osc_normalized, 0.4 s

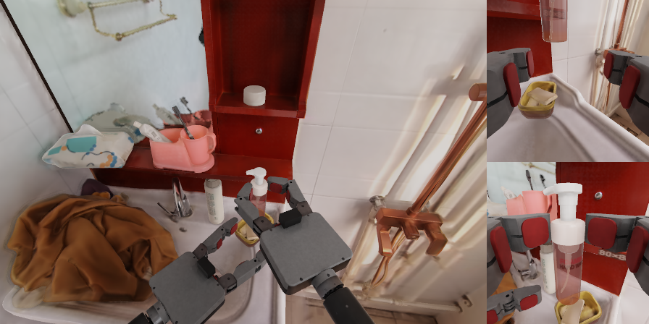R 508 -43 57, 92 39 0, 39 -92 -2, 12. L 442 -28 -91, 70 -72 -5, -72 -70 -4, 106. Base. Camera 75 -1 475, 78 -1 -63, -1 -100 0

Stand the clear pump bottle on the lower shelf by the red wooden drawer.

[0.000, 0.000, 0.000, 0.000, 0.000, 0.000, 0.99, 0.027, 0.077, 0.382, -0.046, -0.058, 0.128, -1.00, 0.000, 0.000, 0.000]
